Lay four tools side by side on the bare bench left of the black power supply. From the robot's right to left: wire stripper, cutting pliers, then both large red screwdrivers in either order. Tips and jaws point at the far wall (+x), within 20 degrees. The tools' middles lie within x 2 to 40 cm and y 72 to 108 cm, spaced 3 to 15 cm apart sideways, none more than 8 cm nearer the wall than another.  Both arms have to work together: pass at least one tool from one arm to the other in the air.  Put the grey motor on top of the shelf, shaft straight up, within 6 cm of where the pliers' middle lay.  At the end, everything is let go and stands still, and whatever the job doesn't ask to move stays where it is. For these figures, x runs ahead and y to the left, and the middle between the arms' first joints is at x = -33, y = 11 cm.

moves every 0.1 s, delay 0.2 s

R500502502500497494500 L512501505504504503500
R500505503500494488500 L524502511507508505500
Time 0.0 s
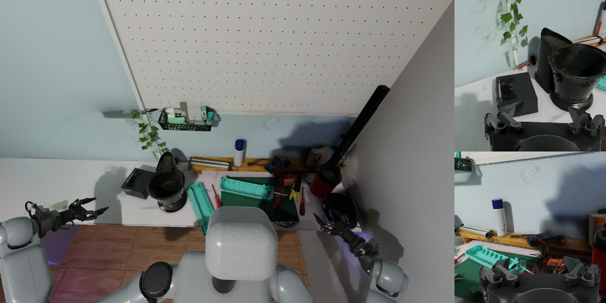C549 R611718351463528588593504538090e600727208 L357716357541558571587499451090e369705234

R501508506500490479500e516471502 L544506517515514506500e505504492
R501511508500488473500e520469505 L555508522522518506500e506509491
R500515507498487471500 L560514521521519507500
R499511508499486472500 L561512523521519508500
R500510508500486472500 L562509523519521510500
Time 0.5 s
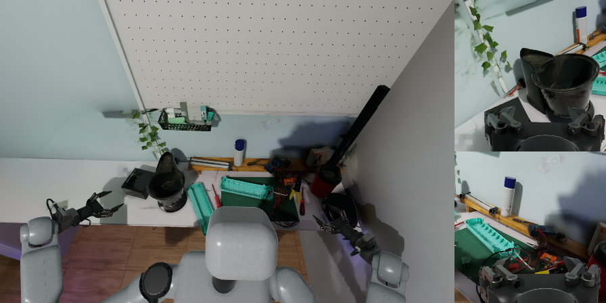C549 R611722354461540583582473551090e606719210 L374717366550544574574523436090e370708233

R500510508500485471500 L563508524516522513500
R499509507500485472460 L562506523513523516500
R499509508500485472460 L561505521510523518500
R498510507500485472471 L561504518508522519460
R497509507500485472489e511483509 L562504515506522520460
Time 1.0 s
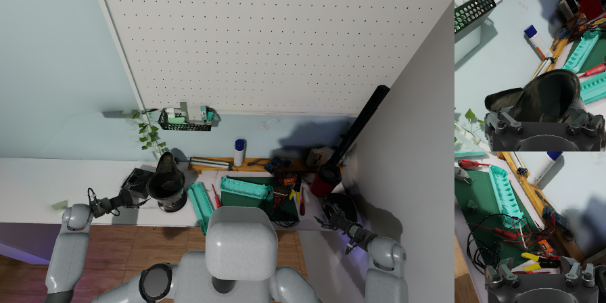C549 R613727357467558574541438567070e614713216 L405721379568538563535558426090e365711245

R498509507500485472500e510483509 L564504511505521522470
R498510506499485472500 L564504507505520523489
R498509508500485472500 L564505501505519524500
R497508509500484472500 L564506498505518525500
R497512510500483472500 L562507495505516526500
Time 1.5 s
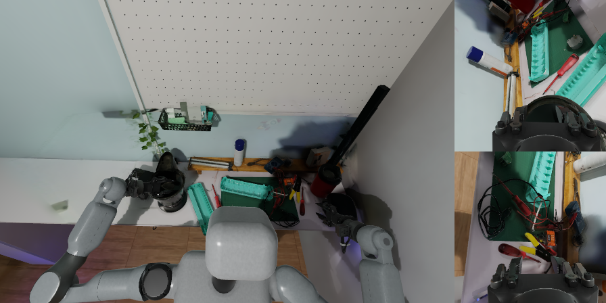C549 R613732360483571568487429570050e619708221 L437725386567562541481567428050e359704275

R497516512500483473500 L560508493506514527500
R497524514499483474500 L554512493507512528500
R496529516498482474500 L550517494507512528500
R495536518496482474500 L543526495507512528500
R495540520496482474500e515487522 L538531497507511529500e556452561
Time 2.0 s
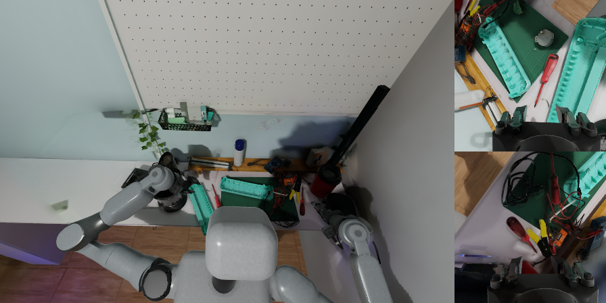C549 R615740367501574567435450557050e624707228 L466731385537586534434551444050e367692313

R494546521493481476500e518483529 L532540499506510529500e566449555
R495552519490481476500 L524545504506509530500
R494541517492485483500 L518554507503508524500
R493531511494490490500 L516559510501508518500e564486531
R498515506497495495500 L509548509499505511500e545487517
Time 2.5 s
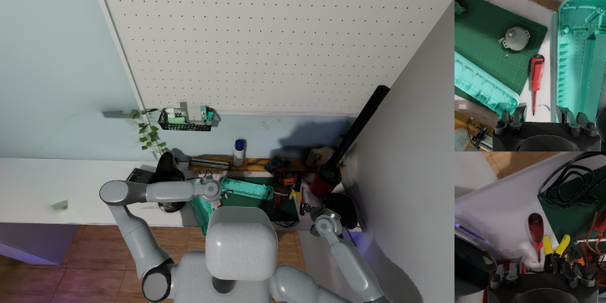C549 R615760377516575564406492534050e631702240 L483751387497591541408514463050e396673344

R497506501e502491507 L503530508500503506500
Re501492503 L501512506
L500505500e506496500
Le503494499
hold
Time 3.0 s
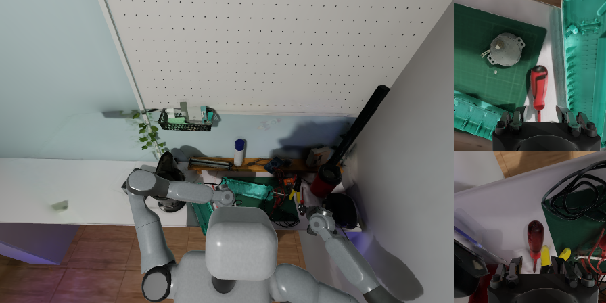C549 R614765379517577562404500527050e634699246 L487768390488590541405501470050e414670353

hold
hold
R500509500 L500508503
R500518500 L501516505
R500528498 L500524503e512501505
R500532498 L500528501e513501505
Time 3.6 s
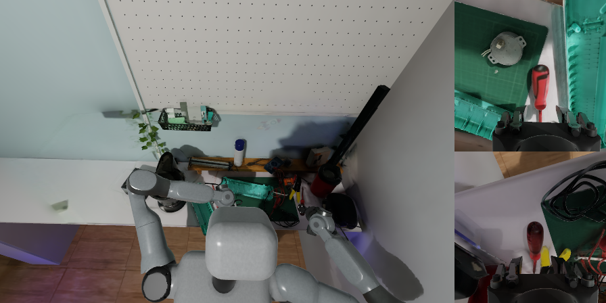C549 R614767379517576562404499527050e634699246 L488770391488590542405501470050e415669353

R499526498 L497521501
R499518498 L498514500
R499508499500499499460 L500506500499500500460
R500503499500499499460 L500503499499500500460
R500501500500500500461 L500501500500500500462
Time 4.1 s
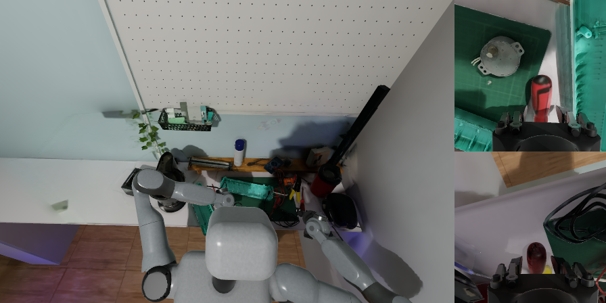C549 R614778379517577562404500527044e634698249 L487779392488590542405501470044e418671355

R500500500500500500470 L500501499500500500475
R500500499500500500470 L500501499500500500475
R500500499500500500470 L500501499500500500475
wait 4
R499492500 L500487497
R498483499 L500474496502500500490
R497468500 L502450497505500500490
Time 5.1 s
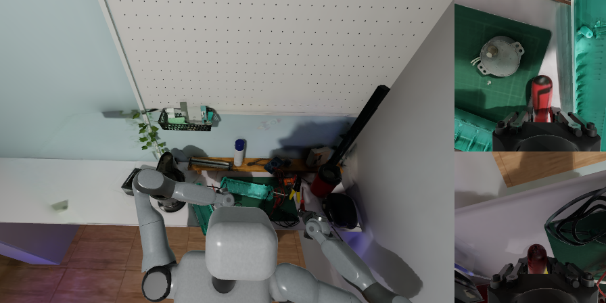C549 R614778379517577562404500527030e634697248 L487779391487590541405500470027e418670354

R496458501501500501490 L501436495506500500490
R490455504502500503490 L498429497509498503490e504447471
R486456506503501505490 L493431498510496506490e515442467
R477461507504500508490e500497499 L484432501512495508490
R472465509506500511490e500496499 L475436502513494508490
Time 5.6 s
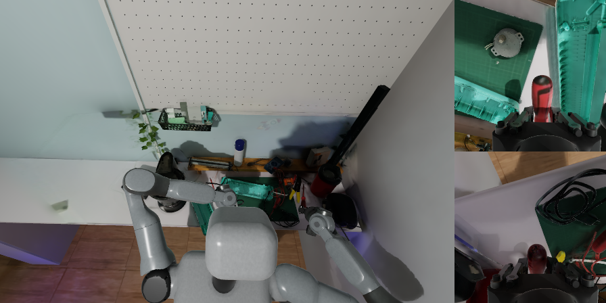C549 R610763377514578560404496527030e633699246 L486753388482586548406499467027e417654345

R467474508505500514490 L464445503513496507490e492460454
R465479508504499515490 L455452504513497506490e484463448
R463482510504499516490 L442463506512496506490
R462485510504500516490 L439474507510497506490
R462489510503500516490 L436485507508497505490e469491457
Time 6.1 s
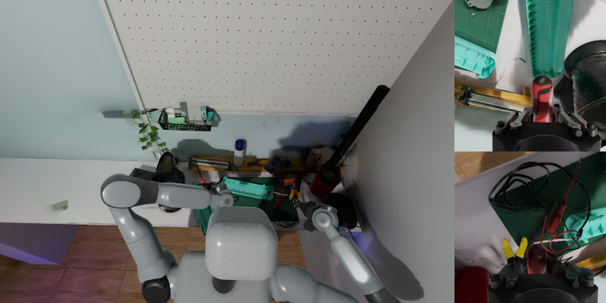C549 R593750380495576565408472526030e634699246 L468726389467570563409494459027e415634324

R460491509502499517490 L436489507507498505490e471492454
R459491509501499517490 L433489507507498505490
R460491510501499517490 L433492507506498504490
R459491510501499517490 L434494506504499502490e460513454
R460491509500500517490 L435494505504500501490e459519448
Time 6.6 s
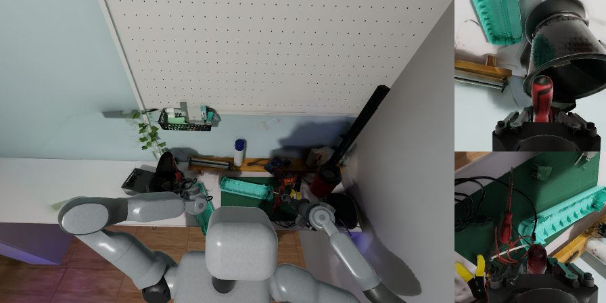C549 R573745384473568568421444525030e635701250 L435718393459557571411492455027e398633303

R459489509499500517490 L433493504504500501490
R459489509499499517490 L433498503502501500490
R458488509499499517490 L433501501501502499490
R460489509498500517490 L433504500501502498490
R459489509498500517490 L433509497500503497490e484539442
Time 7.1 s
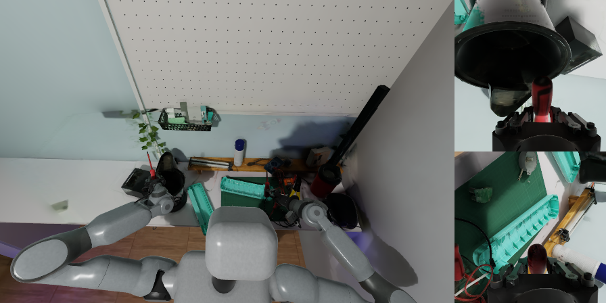C549 R553739388453558567443422527030e637702259 L402717395460552576409491459027e377647276

R459489510498500517490 L433512494498503497490e500519446
R459489509498500517490 L433516491497503496490
R459489509498500516490 L432517489496504497490
R459490509498500516490 L432521486495505496490
R458489509497500517490 L432522486495506495490
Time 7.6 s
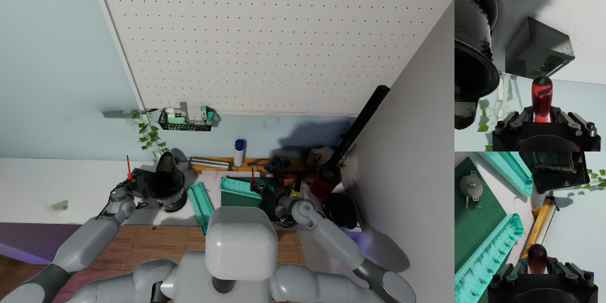C549 R533733393438543566470410531030e639703272 L371724393471557577405494469027e373659251

R458490509497500517490 L431521485495507494490e504493500
R458489510497500517490 L431520485496508493490e499495511
R458490509496500517490 L429520486496508494490
R458490510497501516490 L429522487496509493490
R457490509497501516490 L430523488495507495490
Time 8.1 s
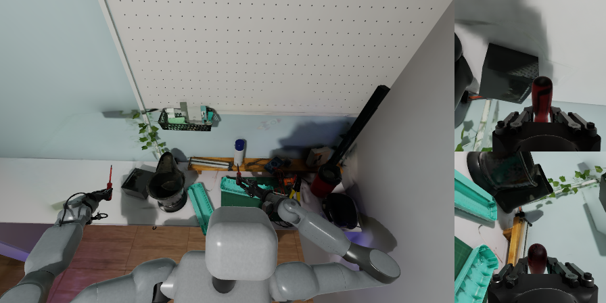C549 R513727398429525566500407536030e638705289 L342737385493566575401504488027e375657249

R456490508497500516490 L429525488494505499490e481519539
R466493506498500511490 L437531492492503503490e484518541
R475496504498500507490 L440538495490500508490
R487497502499500504490 L457547498487500507490
R494498500 L470554499483500505490
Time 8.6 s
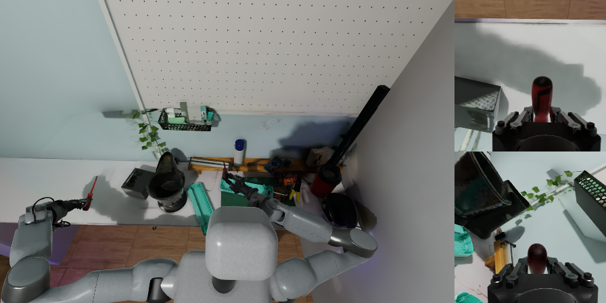C549 R496722403427511568524412540030e633710308 L312753378505576565400507500027e366667266

R499498501 L484544502485500503490e492525533
R500498501 L492532503489499501490e496518527
R500498501 L496519502494500501490
R500498501 L499513503
L499507502
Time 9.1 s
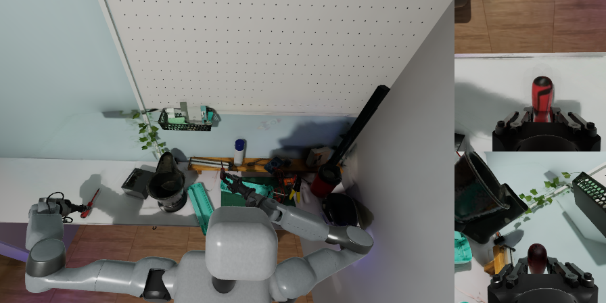C549 R493722403427510567526412541030e631712311 L301776376501590543400500500027e361679281

L499504503
L499502502501499500520
L499502501501499500520
L500502500501500499516
L500500501501500499505
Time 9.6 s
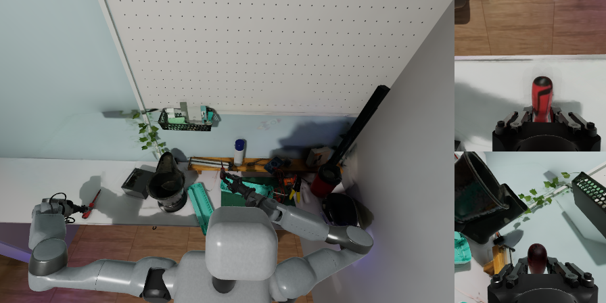C549 R493721403427509568526412541030e631712311 L301779376500590543400500500034e360682282

hold
hold
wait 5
L501487499504500500500
L501473499508500500500
L505455496512500499500
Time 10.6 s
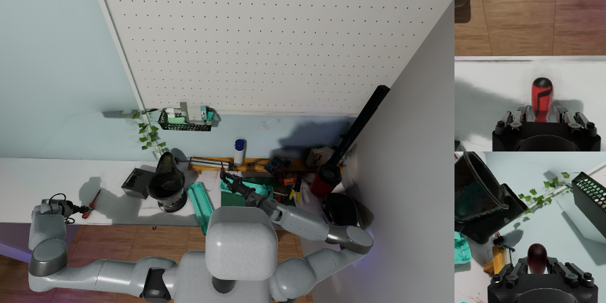C549 R493721403427509568526412541030e631712311 L301779377501589545400501500045e360681280

L513445496515500498500
L527448496512499495500e517458477
L541456499508499491500e518462481
L552469503503499489500
L558476505500499487500
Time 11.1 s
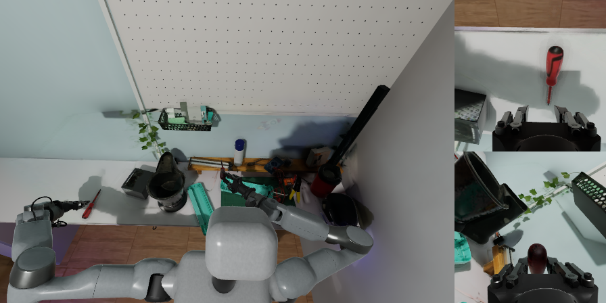C549 R493721403427509568526412541030e631712311 L309753377504577564400507499045e366665271

L563482508498499487500
L563484510497499488500e516476498
L565485510497499488500e517475501
L564488508496499489500
L565488508497499489512
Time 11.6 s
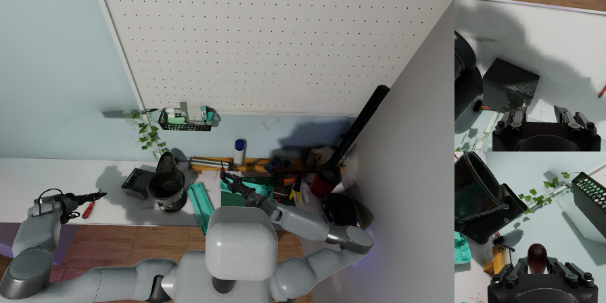C549 R493721403427509568526412541030e631712311 L338741382519574564405529494045e374652265

L564486509498499489512
L563483508499499490508e521475505
L563482508499499491500e525471507
L562487507498499492500
L564488507499499491500
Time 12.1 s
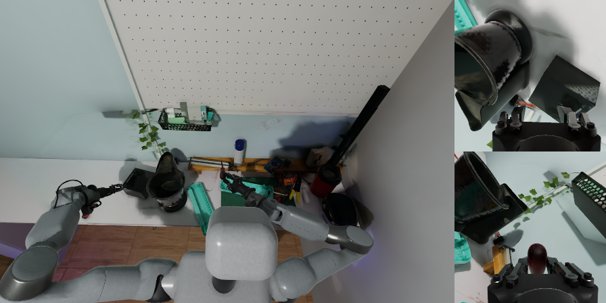C549 R493721403427509568526412541030e631712311 L370732388531570564413548490056e382643265

L564487507498499491500
L564488508498499490500e519482509
L564491508497499490500e518483514
L563495508496499490500
L565496509495500489500
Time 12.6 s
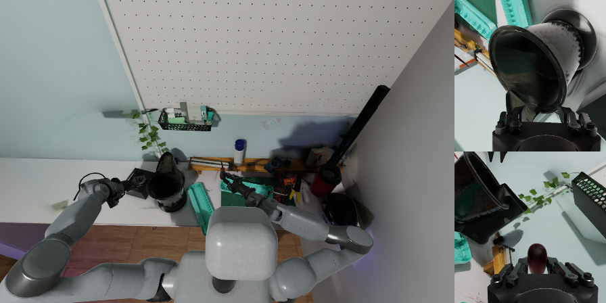C549 R493721403427509568526412541030e631712311 L401724394541565564424563485056e390634268

L564499509494500488500
L563500510493499488500
L563502510493499487500
L564502510493500487500e495505527
L563503510493500487500e491509528
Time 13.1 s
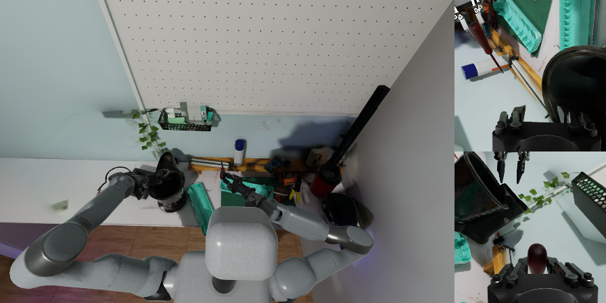C549 R493721403427509568526412541030e631712311 L434720401554559560441577477056e396629278

L564499511494500486500
L563502511493500486500
L563505511491501487500e500511543
L562507513490502487500e499516546
L547505511493501489500
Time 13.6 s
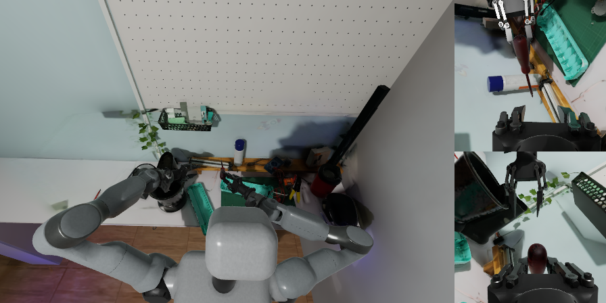C549 R493721403427509568526412541030e631712311 L466720408568550554463587466056e396631294

L530506507495501494500
L514504504497501498500
L504502501
hold
hold
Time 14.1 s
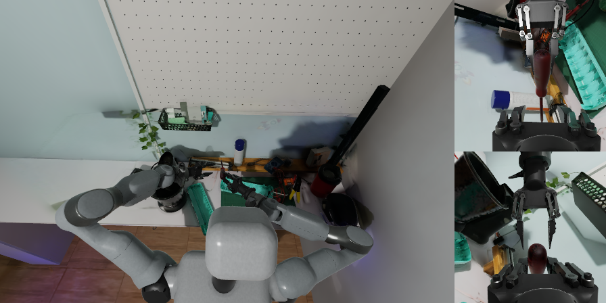C549 R493721403427509568526412541030e631712311 L483722412575545548474587459056e397635309

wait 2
L510504498
L519505497499499500500
L528507494
L532508494499500500500
L526508494e506503512
L517505495e501504509
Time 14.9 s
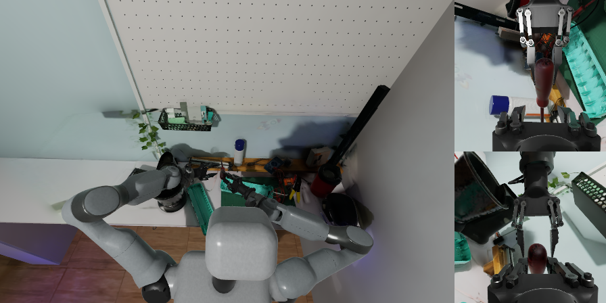C549 R493721403427509568526412541030e631712311 L491723412574545549475587457056e400634312

L508502498499500500460
L503501499499500500460
L500501500500500500460
L500500501500500500474
L500500501500500500474
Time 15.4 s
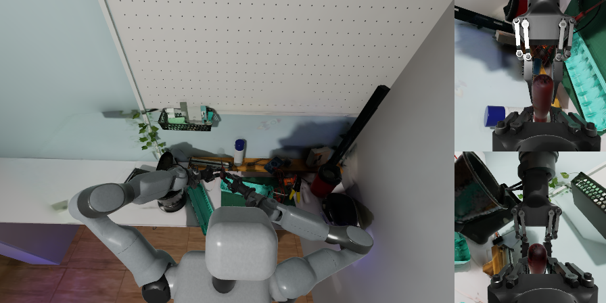C549 R494721403427509568526412540030e631712311 L498725410575546548475586456028e402635315

L500500501500500500474
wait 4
R500501500500500500519
R500501500500500500519
R500500500500500500516
R500500500500500500506
hold
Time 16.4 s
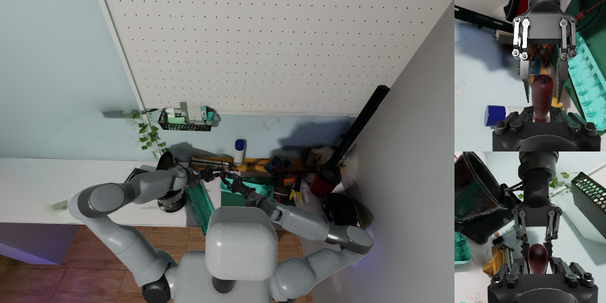C549 R493721403427509568526412540045e631712311 L497725410575546548475586456028e403635315

hold
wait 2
R510500491
R520499483500500499500
R542504479501500491500 L488494500
R558508479503499485500 L477487500
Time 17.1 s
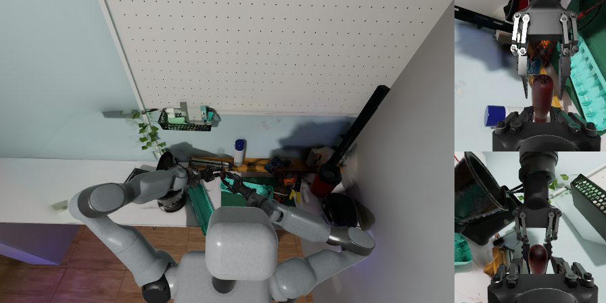C549 R495721400426509567526412541048e633710306 L498725410575546548475586456028e402635314

R569510489506501480500 L456481500504499503490
R571516496508503476500 L443479499507499506490
R567517499508503474500 L437483497512496509490e460512450
R564519501506502474500 L437487495516495512490e459518447
R563517502505501474488 L439492490518496513490
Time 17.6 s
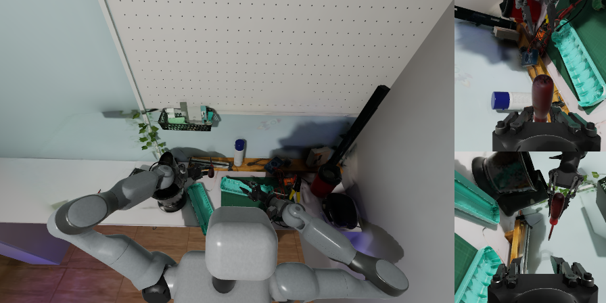C549 R522728392430528566494406533048e639703276 L478719409570549552468587462028e394635300

R564517503504501474488 L438495491519495515490
R565516503504501474492 L438499490517494515490
R566517502503501474500 L439500489517495515490e485518451
R566516501503501474500 L437501489515495515490e489517454
R565514502503500474500 L438501490513495514490
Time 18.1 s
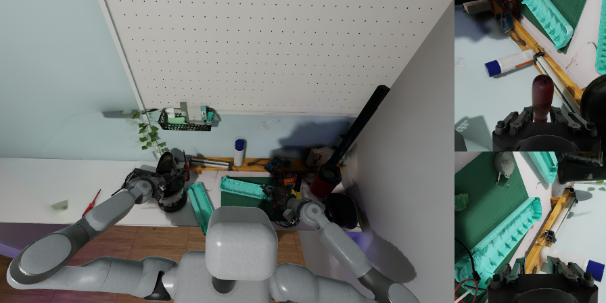C549 R552740392449552568449418524037e638700260 L445716405551546573444582488028e382641275

R562513501501500474500 L437502491510496514490
R559511501500501474500 L436506490507497514490
R554509502499499474500 L434508492504497513490
R552509502498498474500 L433509493502498512490
R551512504497497475500 L433511493500499511490
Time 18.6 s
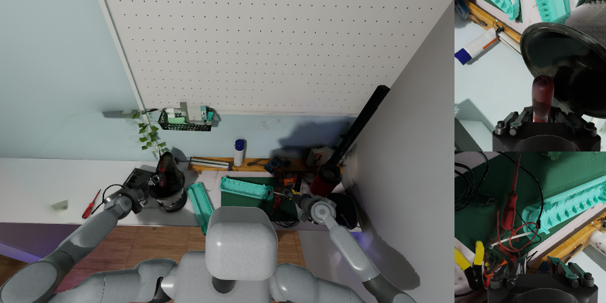C549 R583748393478569569415452521037e636699255 L414718399535543583424565499028e383643258

R549516505495497475500 L432512493499499510490
R545529511495497479500 L433514493498499510490
R538540516495496483500 L433516493497499510490
R523540512496498491500 L434517492496500509490
R508531510 L434517492495500508490
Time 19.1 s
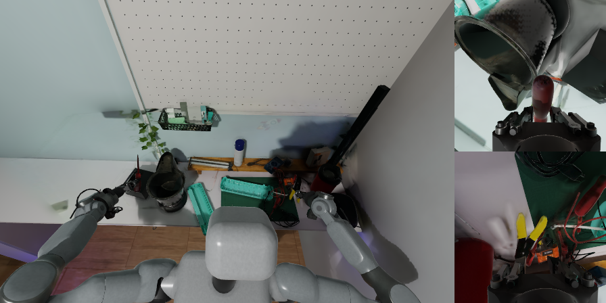C549 R609757397507575565402495517037e638699261 L382724394526550582412548499028e384642257

R502517505 L433517492496500509490
R502507501 L433516492497500509490
L433516491497500509490
L433515491497500510490e490509521
L433515491497500510490e489510523
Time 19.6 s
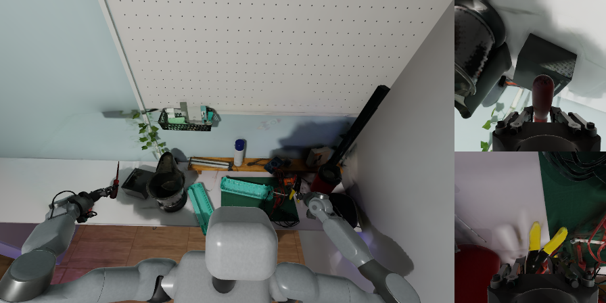C549 R613767400510577563401500516037e638700266 L350733389520560578406534498028e379646264

L433516490496500510490
L433516490496500509490
L433515491496501510490
L434519493496501510490
L436522494496501509490
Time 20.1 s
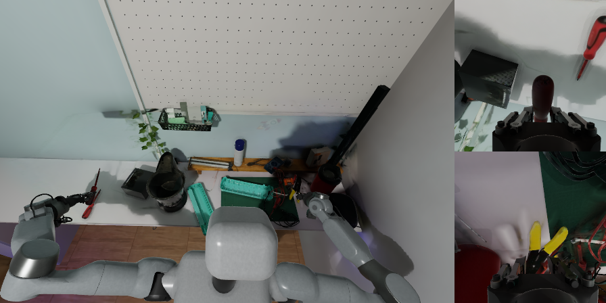C549 R613767400510577564401500516037e638700266 L319742383511568573402518499028e372654275

L443533495495500509490e483538528
L448539497495499509490e485542528
L464550497492500506490
Re500494501 L475557497491500504490
Re500494501 L487541499494500502490
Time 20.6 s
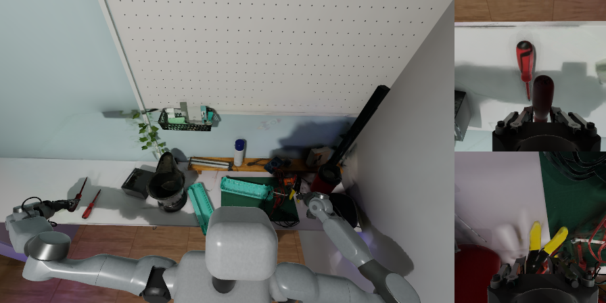C549 R613767400510577564401500516037e638700266 L292760380502576565400503500028e363672287

R500502498 L494524499496499500490
L497509501
L498503500
L499501498
hold
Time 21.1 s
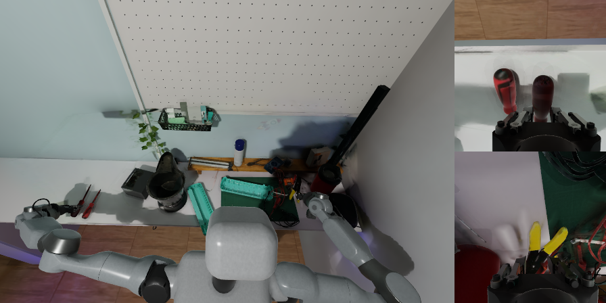C549 R613767400510577564401500516037e638699266 L287775379501581558400501500028e361685293

hold
hold
hold
hold
hold
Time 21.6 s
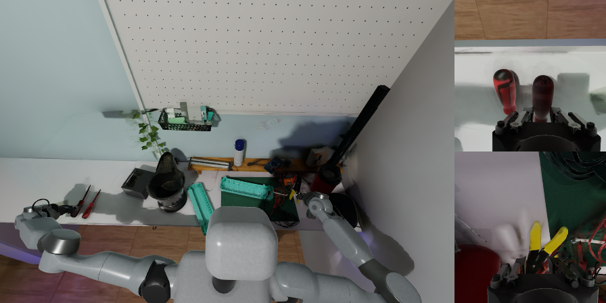C549 R614767400510577563401500516037e638698266 L287775379501581558400501500028e361685293

R500509499 L500502500
R500518499500499500500 L500503500
R500528497 L500506500
R501531497499499500500 L499507501
R500526498 L500506501
R501518498 L500503501
R500508500499500500462 L500501501501500500516
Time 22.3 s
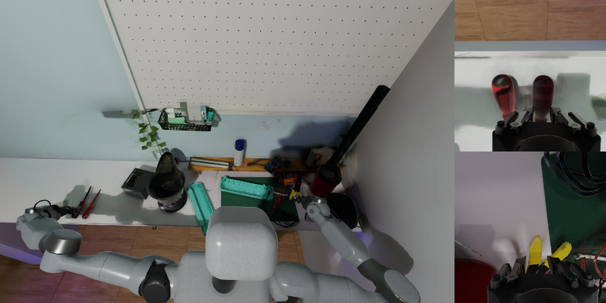C549 R613777400509576564401500514037e638698267 L287778379501582558400501500028e361686294

R500504500499500500462 L500501501501500500516
R499502500500499500475 L500501500500500500513
R499502500500499500478 L501499501500501500505
R500502499499500500478
R501502499499500500478
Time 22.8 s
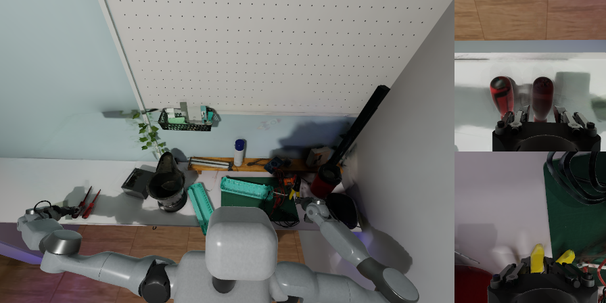C549 R613779400509576564401500514022e639698268 L287779379501581558400501500041e360687293

R501502499
R501502499
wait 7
R498490495 L500487499502500500500
R497479491 L500474498503500500500
R494457491 L507456498506499499500
R494439493 L515444497507499498500
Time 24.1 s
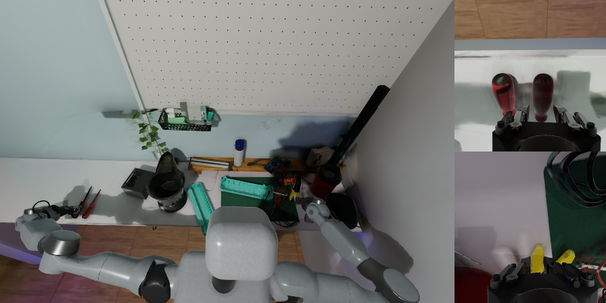C549 R613779398509578562401500514022e638698266 L287775379501580559400501500042e361684292

R482436498507501505490 L530447497506499494500
R471441500511502511490 L541457499504499492500
R459457499510502517490 L553471502501499489500e519456489
R452466500510502521490 L560478505499499488500e521460493
R447476500508501523490e496495487 L564487505497499488500
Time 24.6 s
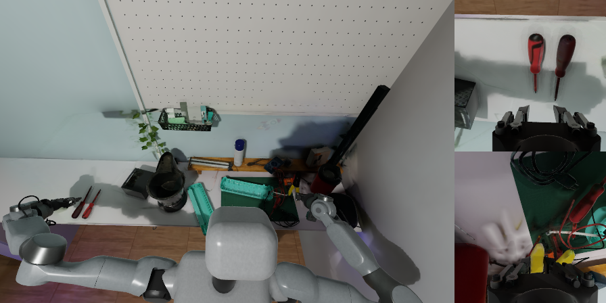C549 R602755394500574567402486515022e637696258 L300748380506573568400509498042e367664282

R447481500506500523490e497496492 L565491507497499487500
R446485502504499523490 L566492508497499487500
R444487503503499524490 L566491509497499488500
R442486504501498524490 L566489509498499489520e520476496
R440485504499498524490 L566489509498498489520e520477497
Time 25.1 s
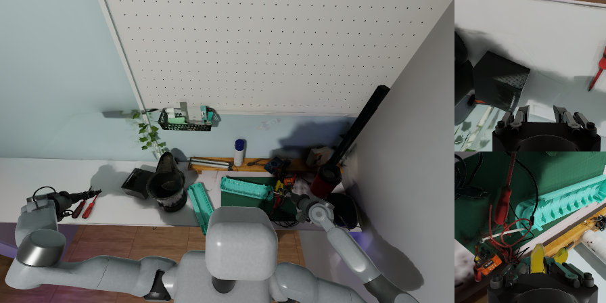C549 R575744394471561574418444514022e636695254 L331740385519573566405530494042e376648279

R439482506500498525490 L566490507497498489514
R437482505500497525490 L567488507498499489500
R439484504499498524490 L566486507499499490500
R438483504499498524490 L565485506500499491500
R437483502500498525490 L565486505500499491500
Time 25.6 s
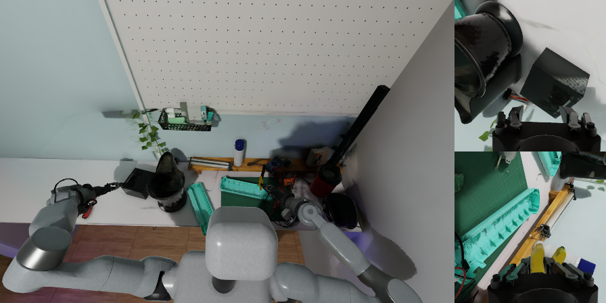C549 R546736396446543572451414515022e638699265 L363733391530569565413548489062e386637276

R438484501499498525490 L566487505499499491500
R438485499498498524490 L566489506498499491500
R438483500498498524490 L566490506498500490500
R435483498497498525490 L566492507497500490500
R435483499496499525490 L565495508496500490500
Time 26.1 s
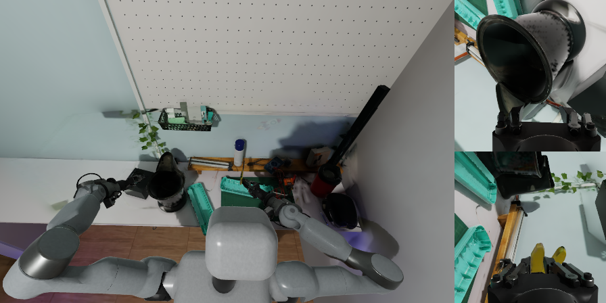C549 R517727399433517572494402517022e638706285 L395724396538564567422562486062e395630274

R447487496497498518490 L566497508495500489500
R461491495499498512490 L565500508493500488500e502499515
R481494499500499506490 L566501509493501488500e498502519
R492498499e497499508 L566500511493501486500
R500497501e500495502 L565502511492501486500
